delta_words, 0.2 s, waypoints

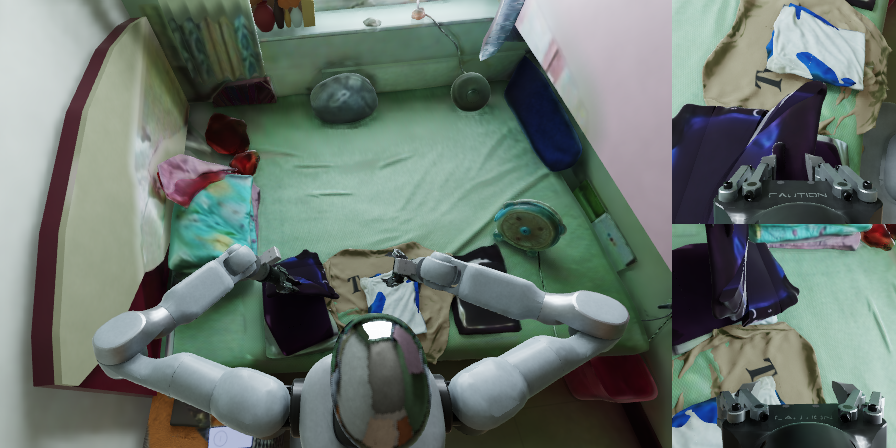R 143 1133 461, -40 83 39, 21 -33 92, 80. L -169 1197 416, 46 89 4, 36 -15 -92, 32. Camera 1462, -2 87 49, 100 2 0

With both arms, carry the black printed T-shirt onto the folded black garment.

R left 14 up 9 away 4 tipaway 0 close 4 L left 6 up 16 away 19 tipnear 2 ccw 1 close 32
